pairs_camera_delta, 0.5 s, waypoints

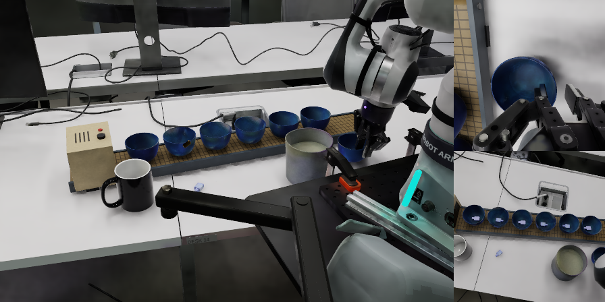R 358 -4 1142, -5 74 67, 31 65 -70, 30. Camera 667, 0 -84 -54

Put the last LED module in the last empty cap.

position x=-29 y=-58 z=-49 rotation rx=-1.3 ry=-4.4 rz=-3.8 grip=+1
